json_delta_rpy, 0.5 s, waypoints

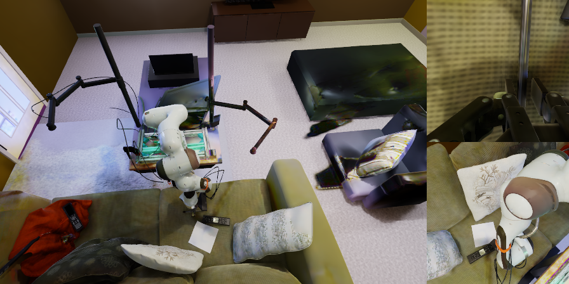R 340 98 5, 0 0 -100, 100 0 0, 23. Camera 905 190 1648, -58 5 -81, 9 100 0

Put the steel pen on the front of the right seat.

{"arm": {"position": {"x": -0.6, "y": 0.3, "z": -6.4}, "grip": 0.19}}
